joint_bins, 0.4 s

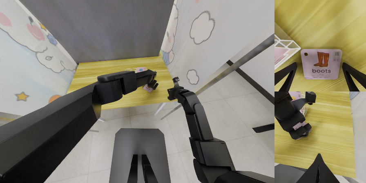R joints 4 12 1 -106 -14 13 56, 510 -200 111, 69 21 -69, 30 -95 1, 0. L joints 53 8 -84 38 64 16 -62, 609 -73 14, 7 -5 -100, -54 -84 0, 96. Torso joints 40. Base. Camera 217 23 596, 50 1 -86, 1 -100 -1

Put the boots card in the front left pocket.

128 128 128 128 128 128 128 0 127 128 128 128 128 128 128 235 128 128 128 128
